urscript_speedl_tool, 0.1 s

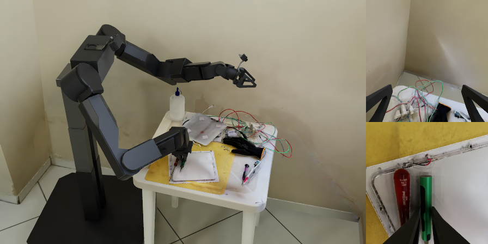R 3 1206 1462, 14 98 17, 97 -11 -20, 16. L 329 929 1688, 92 33 -19, -10 -26 -96, 99. Camera 1232, 0 56 83, 100 0 0

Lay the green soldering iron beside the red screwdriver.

speedl(in_tool([0.002, -0.002, 0.003, 0.00, 0.00, 0.00]), a=5) # right
rq_move(255) # right
speedl(in_tool([0.000, 0.000, 0.000, 0.00, 0.00, 0.00]), a=5) # left
rq_move(2) # left
